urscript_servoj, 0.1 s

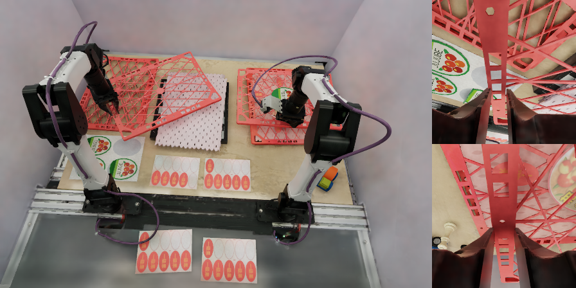R joints -3 105 80 -64 -3 -91, 338 -345 85, 0 6 -100, 100 -3 0, 25. L joints 10 109 91 -70 -1 -22, 331 352 112, 3 2 -100, 52 -85 0, 20. Camera -180 -47 867, 46 0 -89, 5 -100 2
servoj([-0.0519, 1.8321, 1.3934, -1.1208, -0.0594, -1.5970]) # right
rq_move(184) # right
servoj([0.1690, 1.9035, 1.5825, -1.2163, -0.0166, -0.3825]) # left
rq_move(198) # left

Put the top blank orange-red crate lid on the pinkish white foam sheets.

servoj([-0.1111, 1.8904, 1.3638, -1.0371, -0.0863, -1.7273]) # right
rq_move(231) # right
servoj([0.0542, 2.0248, 1.7080, -1.2630, -0.0103, -0.1912]) # left
rq_move(238) # left
